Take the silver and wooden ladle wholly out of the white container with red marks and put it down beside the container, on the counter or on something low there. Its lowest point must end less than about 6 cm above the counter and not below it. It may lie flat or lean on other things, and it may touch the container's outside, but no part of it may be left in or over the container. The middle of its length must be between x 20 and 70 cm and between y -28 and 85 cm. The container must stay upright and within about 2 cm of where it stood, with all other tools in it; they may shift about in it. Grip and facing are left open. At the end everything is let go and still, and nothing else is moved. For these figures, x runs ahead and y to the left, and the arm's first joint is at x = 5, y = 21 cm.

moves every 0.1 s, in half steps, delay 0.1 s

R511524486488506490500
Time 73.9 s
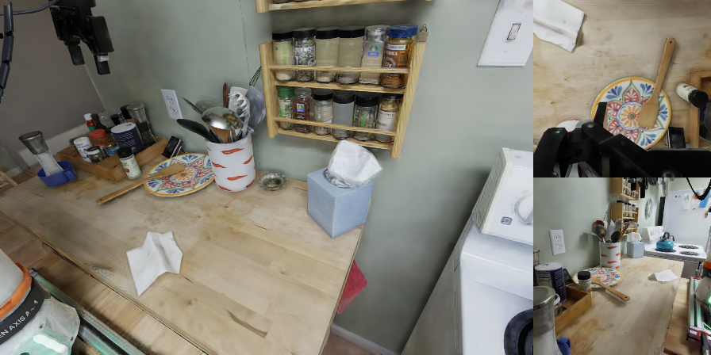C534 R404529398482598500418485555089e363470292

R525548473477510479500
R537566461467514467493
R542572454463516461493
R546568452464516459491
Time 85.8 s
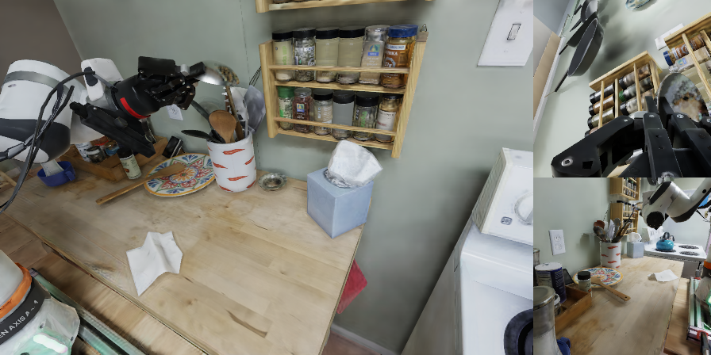C534 R471526375596473491528580554008e349472304

R494404450500522510493
R492392440502526512493
R492386434501528514493
R496374434501532520493
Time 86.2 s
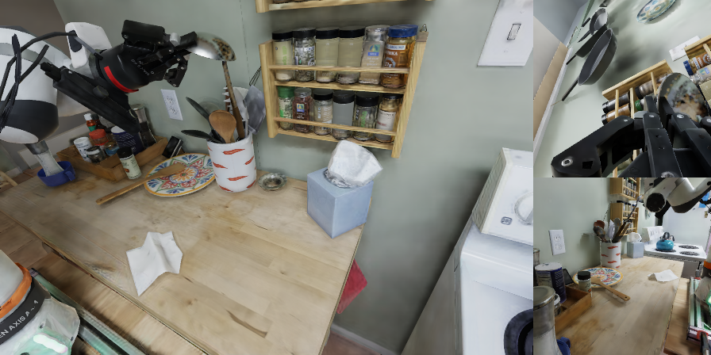C534 R471512369595476482530581550008e342476295

R496368438501532524493
R504366446499534530493
R514368451499534534493
R542394450498534540493
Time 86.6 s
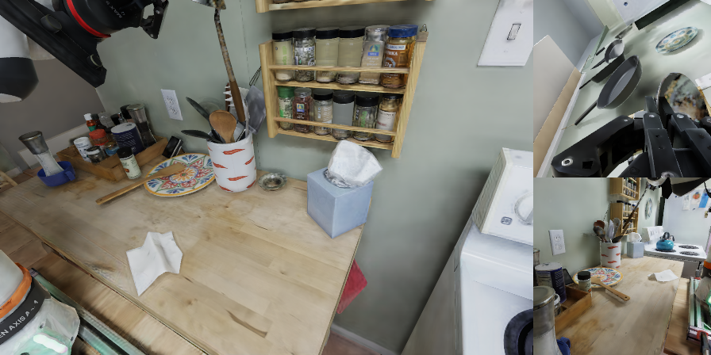C534 R470488357592486464529586543008e337481287

R566416447496534544493
R586450453494530548493
R599474464492528550493
R582494487494522540493
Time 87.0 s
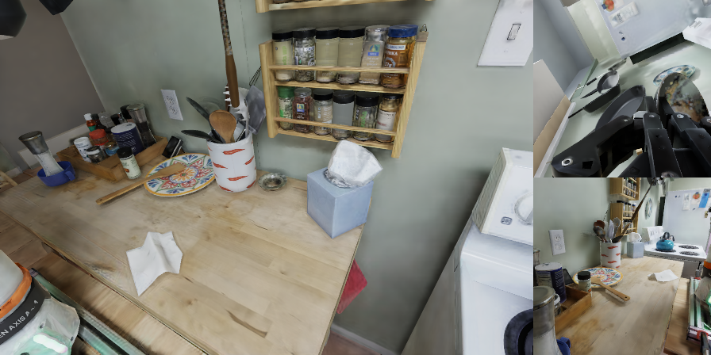C534 R479475346588503452516592536008e340479289

R582516497494518544493
R582534501494516548493
R584554499496514550493
R584568499498512550493
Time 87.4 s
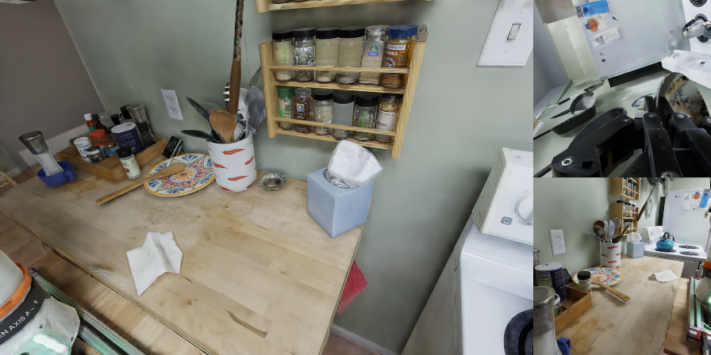C534 R488476342583516447502595532008e347474294

R572570503498510544493
R562578506500508542493
R556584508500508540493
R554590506502506540493
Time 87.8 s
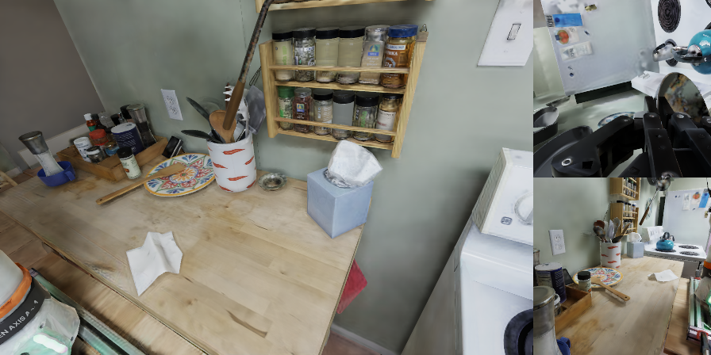C534 R499487339575533443481594529008e357470299

R548598506503504538493
R542604504503504538493
R536606505505502536493
R528582511505502528493
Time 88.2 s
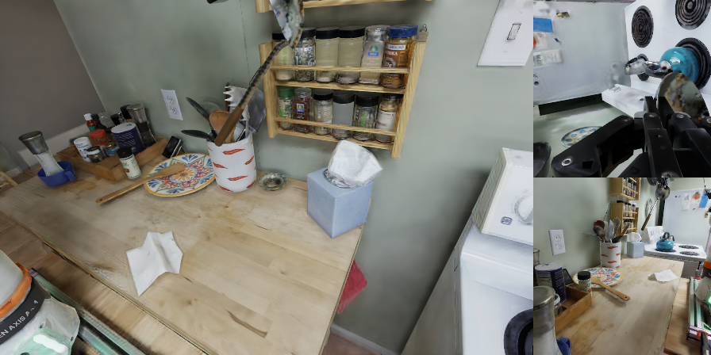C534 R503498336568543441468590529008e362468302

R520584511507502526493
R516590511507502526493
R514602509507502528493
R510586512507502522493
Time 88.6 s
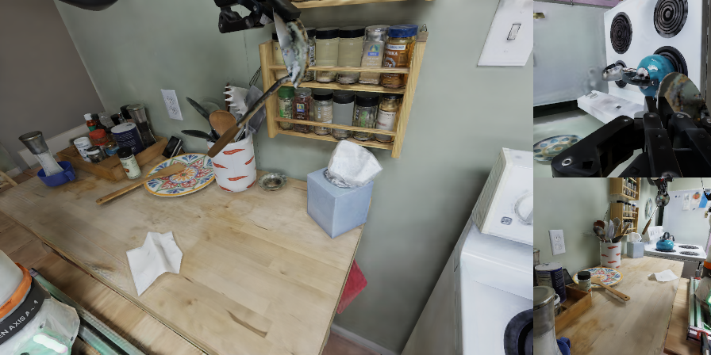C534 R506509335563552442458585530008e366468304

R506594510507502522493
R502600508507502524493
R500612506509502528493
R500594508507504522493
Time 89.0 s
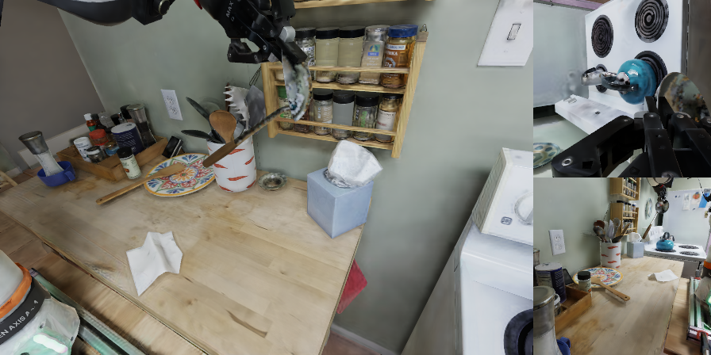C534 R507522333556559443449580532008e370467306

R500596508507504524493
R500600510507504524493
R500612508507506528493
R500592508507506522493
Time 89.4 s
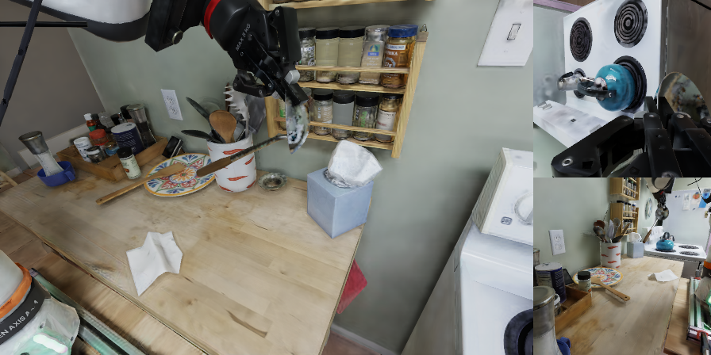C534 R507532332551565443443575534008e373467308

R498596508505506524493
R496600508507506526493
R494612506507508528493
R496592508507506522493
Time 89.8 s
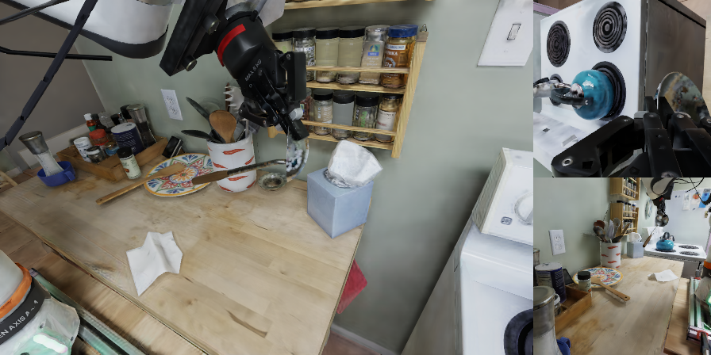C534 R507544331543570443436568535008e378467311

R496596506505508522493
R492600506505508524493
R488610504507508528493
R492592506507508522493
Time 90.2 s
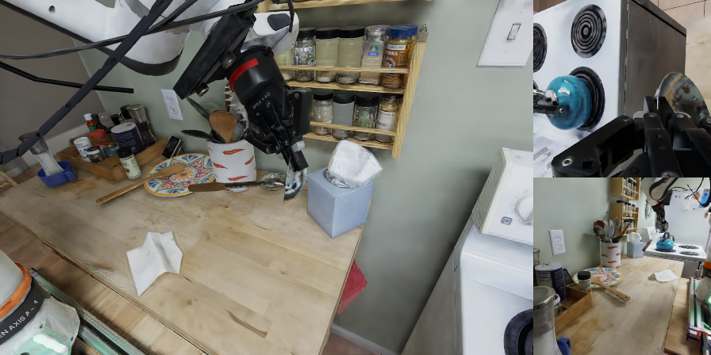C534 R507556330535574443430561537008e383467314

R490596504505508522493
R486600505505510524493
R482610503505510526493
R486592505505510522493
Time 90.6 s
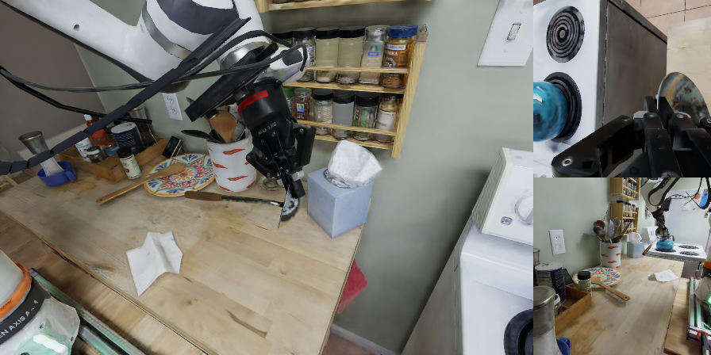C534 R505567329526578443426554540008e389468318

R486594505503510522493
R482598505503510522493
R480608505503510524493
R486590507503510520493
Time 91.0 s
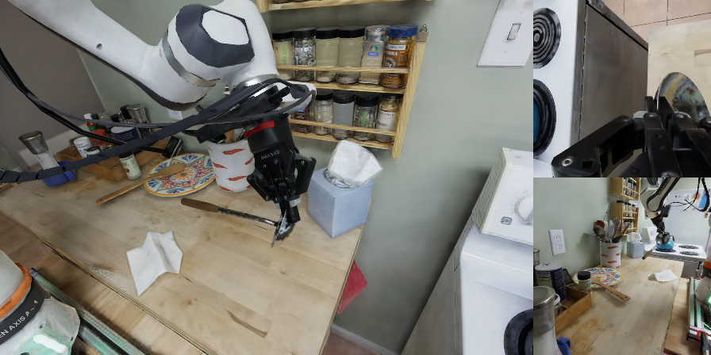C534 R503579327517580442422547542008e395470322

R486594507503510520493
R484598507501510520493
R482604507501510522493
R486590507501510518493
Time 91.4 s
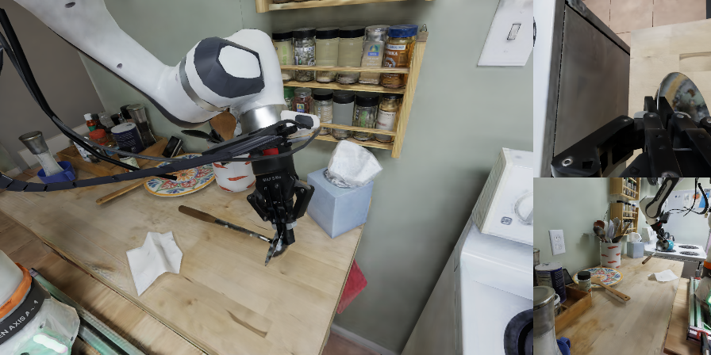C534 R500592326508581442419540543008e402472326

R490586508501510516493
R492578508501510514493
R490572510501510514493
R490566510500508512493
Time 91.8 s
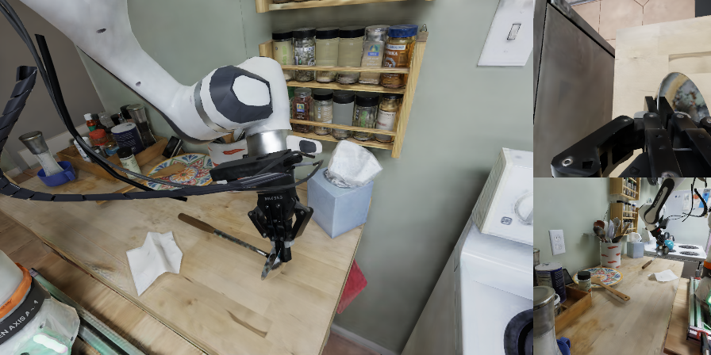C534 R498602325503580440418536544008e407475330

R492560510502508512493
R492554510502508510493
R492548510502508508493
R490544512502508508493
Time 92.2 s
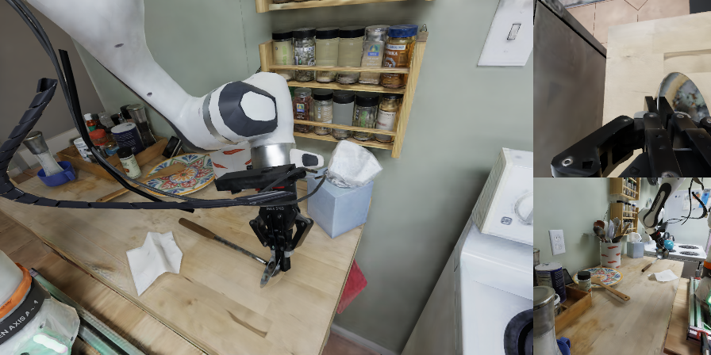C534 R498606325501580440417534544008e411477332

R490542512502508508493
R490542512504508508493
R492542512504508506493
R492538512504508506493
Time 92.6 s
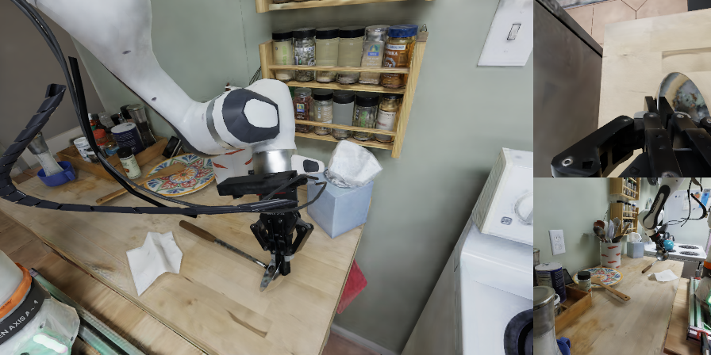C534 R498609325500580440417533544008e412479334

R492532512502508506493
R490528512502508506493
R491526514502508504493
R490524512502508504493
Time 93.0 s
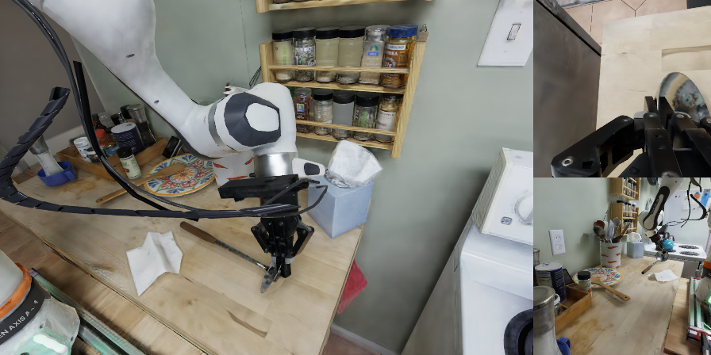C534 R498610325499580440416533544008e413479334

R490524512502508504493
R492522512502506504493
R494516508
R496508504
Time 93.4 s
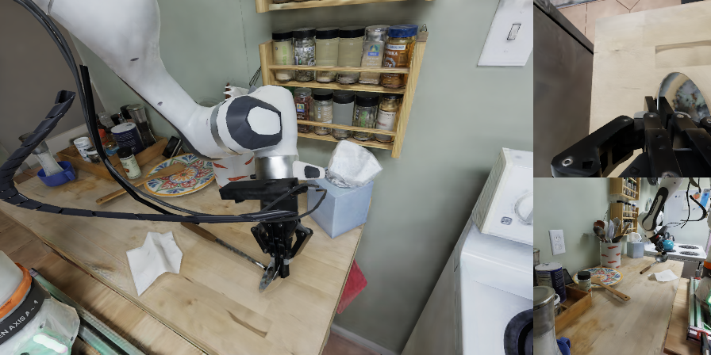C534 R497613327497581441417531547008e415480335

hold
hold
R498496498
R498496498
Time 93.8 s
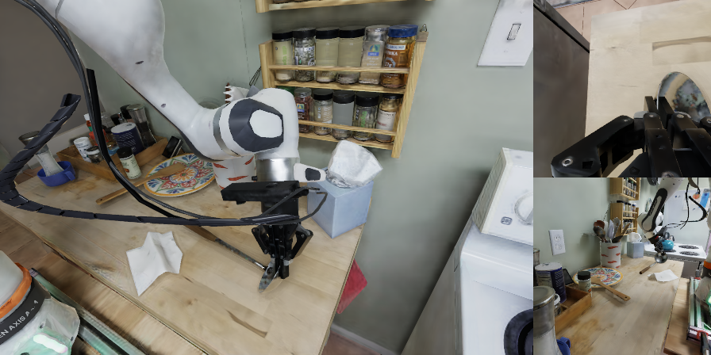C534 R497614327496581441417530547008e415481335

R498496498
R498496498
R498496498
R498496498
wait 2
R500494496498500500527
R500492494498500498527
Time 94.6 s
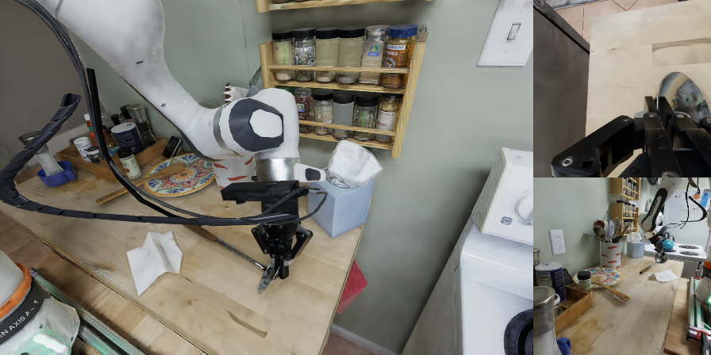C534 R497614327496580441417530547008e415481335

R492464494498500498526
R482438495500500498516
R468398493500500498512
R456370496500498498506
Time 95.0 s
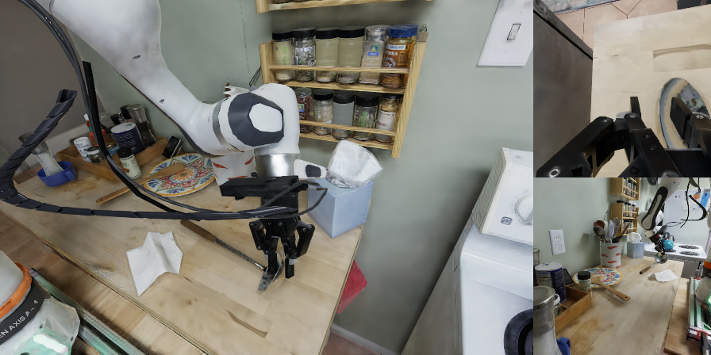C534 R496609326495580440418531548035e413479334

R448366496502496500524
R444376498504494500519
R450414496504492502540
R460446496504492502535
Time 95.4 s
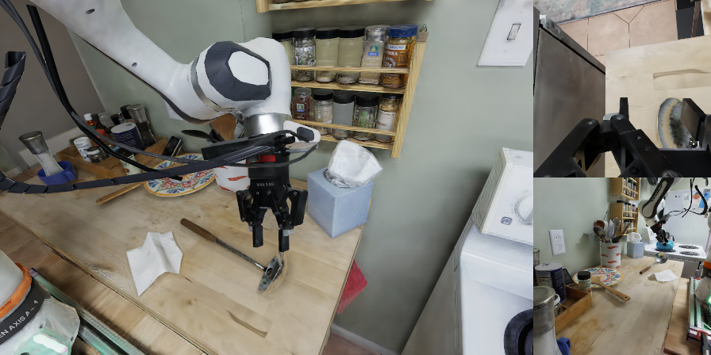C534 R492590326495579439419532549058e403473327

R470478497502494502526
R480498497502494502516
R484506499500494502506
R488508500500494502500
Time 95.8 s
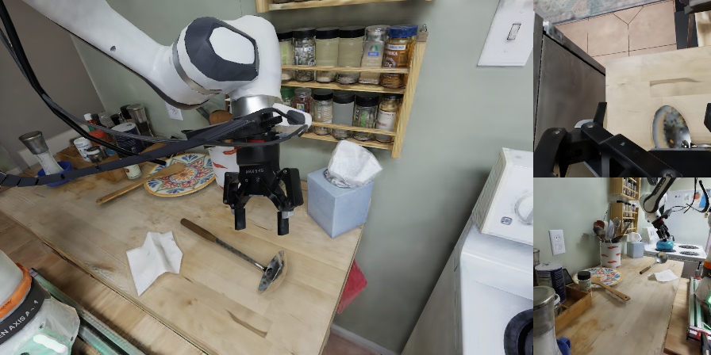C534 R489584325495580440419532549089e397470324

R490506500500494502500
R492504500500494502500
R494502500500494502500
hold
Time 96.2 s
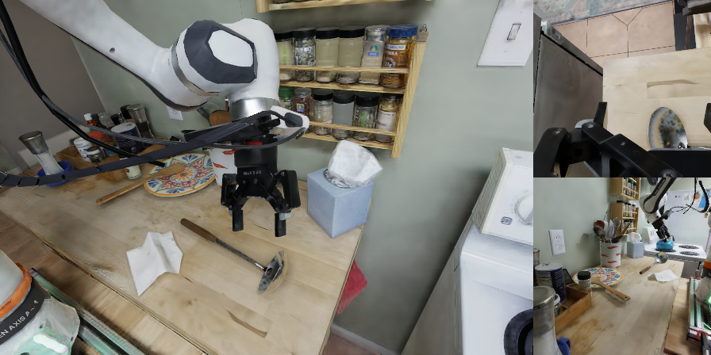C534 R488585325495580440418531549089e397470324

hold
R502498496
R504500496
R506500498
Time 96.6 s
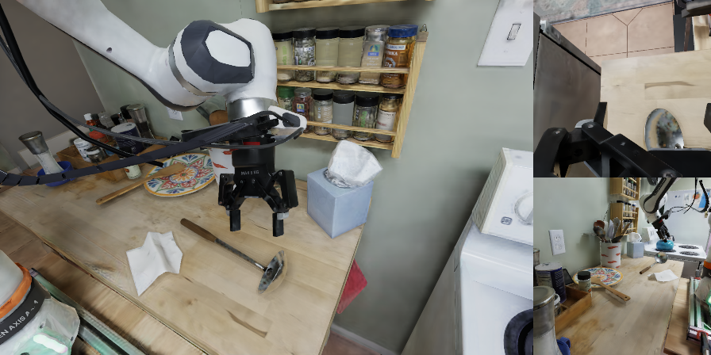C534 R487585325495580440418531548089e396470323

R506502500
R504502500
R504502500
hold
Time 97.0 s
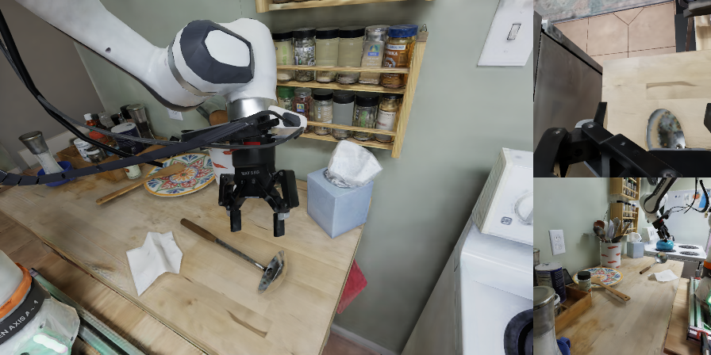C534 R488585325496580440417531547089e396470323

hold
hold
hold
hold
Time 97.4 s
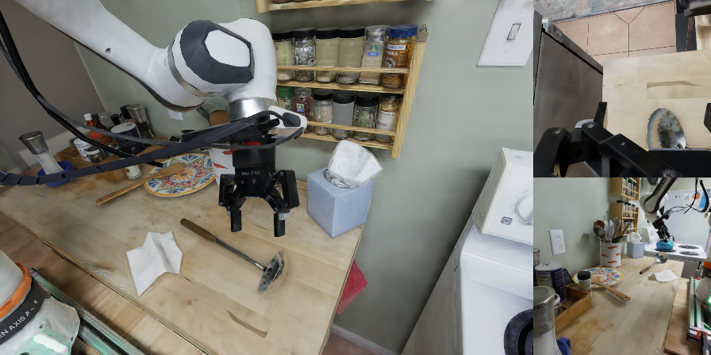C534 R488585325496580440417531547089e396470323

hold
hold
hold
hold
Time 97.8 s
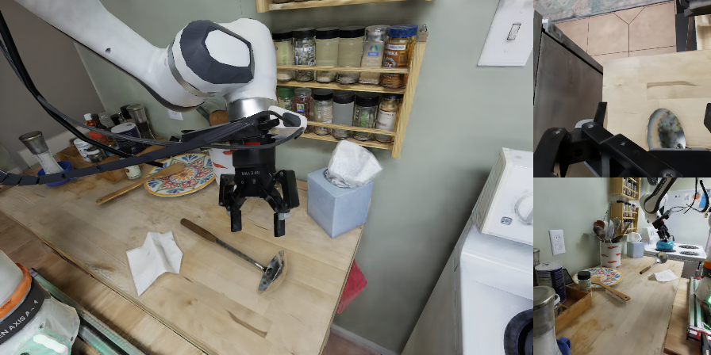C534 R488585325496580440417531547089e396470323

hold
hold
hold
hold
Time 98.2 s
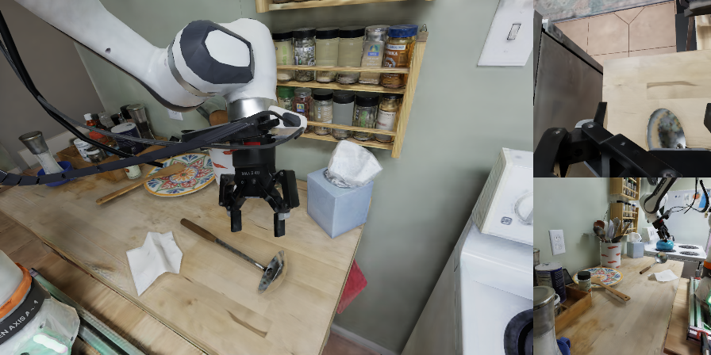C534 R488585325496580440417531547089e396470323

done
